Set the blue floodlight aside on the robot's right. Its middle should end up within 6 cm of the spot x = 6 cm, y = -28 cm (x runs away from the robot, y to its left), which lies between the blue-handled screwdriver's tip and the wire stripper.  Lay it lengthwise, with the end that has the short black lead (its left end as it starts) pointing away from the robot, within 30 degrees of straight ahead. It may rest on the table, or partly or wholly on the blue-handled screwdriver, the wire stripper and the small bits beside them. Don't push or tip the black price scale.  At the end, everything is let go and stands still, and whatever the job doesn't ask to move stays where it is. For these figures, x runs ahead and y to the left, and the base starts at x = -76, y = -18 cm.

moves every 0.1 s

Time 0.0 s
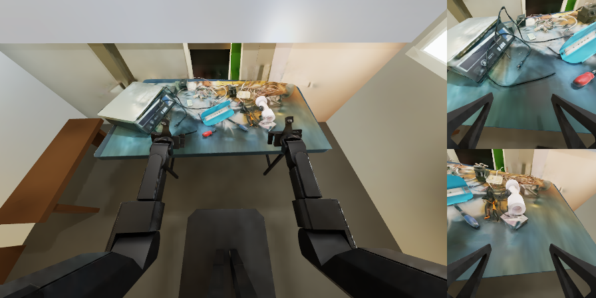C561 R572630349509552585599486498100e578608231 L432633345486555583598517505099e430608228

R505500493 L505500498 B505500505
R511500486500502500500 L509497496501501500500 B510499510
R515501480500503500500 L513498494501503500500 B515499514
R517499480500503500500 L517498492501503500500 B518499516
R518496483501503500500 L518497493501503500500 B519499517
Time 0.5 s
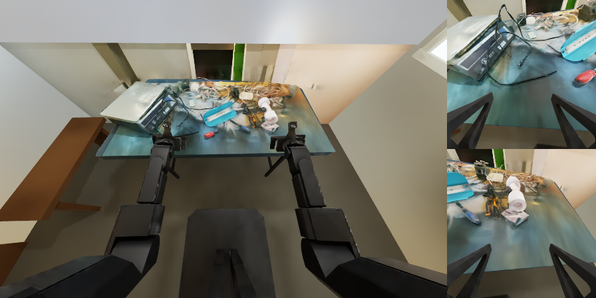C560 R574630344510553584599486496100e578607226 L434633345488555583598517503099e430607228

R518495483501503499500 L519496494501503500500 B520498517
R518498481500503499500 L518496493501503500500 B520498517
R517498480500503500500 L518496493501503499500 B520498517
R518498481501503500500 L518497492501503499500 B520498517
R517497481501503499500 L518496493502503500500 B520498517
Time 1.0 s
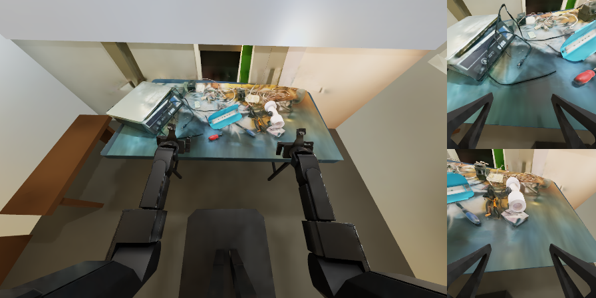C560 R582630336514553584599486492100e582607218 L442633343492555583599517499099e433608226

R517498481500503499500 L518496493502503500500 B520498517
R516497481500503500500 L518496492501503499500 B520498517
R516497481501503500500 L517496492501503500500 B520498517
R516497480501503499500 L517496493502503500500 B519498517
R516498480500503499500 L518496492501503499500 B519498517
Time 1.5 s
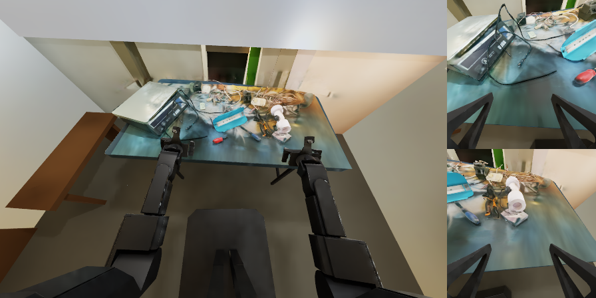C560 R586635323518553583598486487100e580610206 L446638337496555583598517494099e432612221

R516497481501503499500 L518496492 B519499517
R515496481501503499500 L517495492502503500500 B520499517
R514498480 L518496492502503499500 B520499517
R515498480500503500500 L516496491501503500500 B520499517
R516497480501503499500 L517495492 B520499516
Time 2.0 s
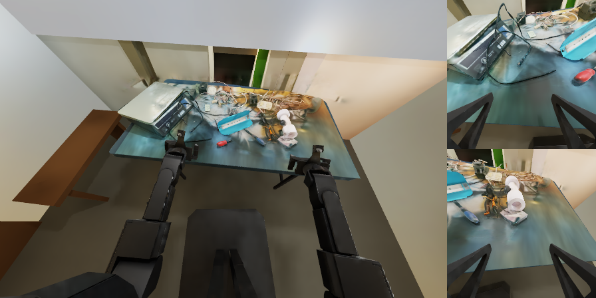C560 R592628316521553582598486484100e584600199 L453631334498555583598518491099e436606218

R514496481501503500500 L517495492502503499500 B520499517
R513498479 L518496491502503499500 B520500517
R513497480501503499500 L516496490501502499500 B520500517
R513497480500503499500 L517495491501503499500 B520500517
R512498480500503500500 L516494492502503499500 B520500517
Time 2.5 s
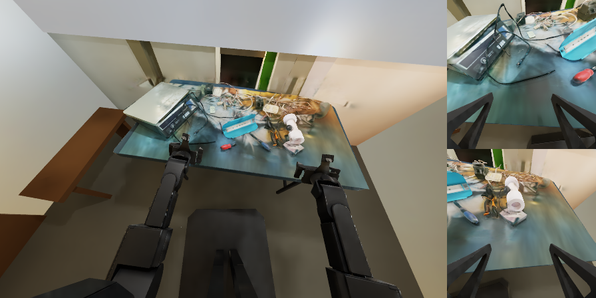C560 R598633305525553581597486479100e584602189 L460636330502555583597517486099e438611215

R512498480 L515495491502503500500 B520500517
R511499479501503500500 L516496490 B520500517
R511498479500503499500 L517495491501503499500 B520500517
R510498479500503500500 L517495491501503498500 B520499517
R510498480501503500500 L515494492502502499500 B520499517
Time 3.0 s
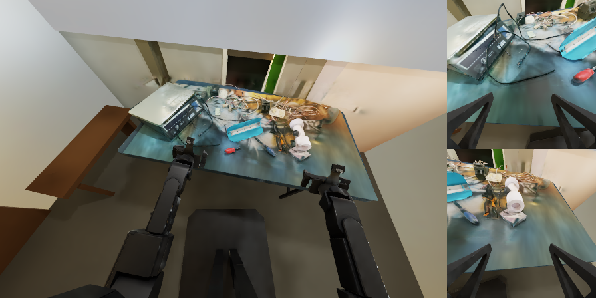C560 R600631294529553580596485475100e581596179 L462635325506555583597518481099e435610211

R510499479500503500500 L515496490501502499500 B520499517
R508500478500503501500 L517496490501503499500 B520500517
R508499478501503501500 L515494491502503499500 B520500517
R508500478500504501500 L515494491502503499500 B520500517
R508500478500504500500 L515495490 B520500517
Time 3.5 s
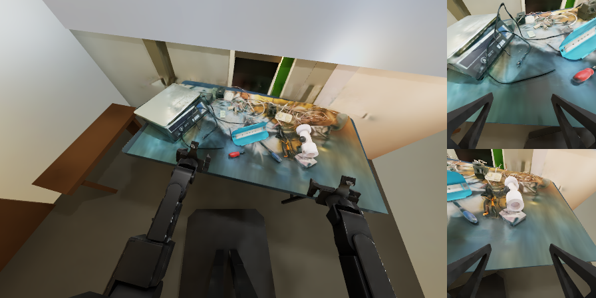C560 R604630286533553578594485471100e579589173 L468633323510556583596517477099e436608211

R508498479501503500500 L515495490501502499500 B520500517
R508499477500503501500 L516495490501503499500 B520499517
R508499477500503500500 L514494490502503499500 B520499517
R507499478500503500500 L514494490502503499500 B520499517
R507500478500503501500 L514495489 B520500517
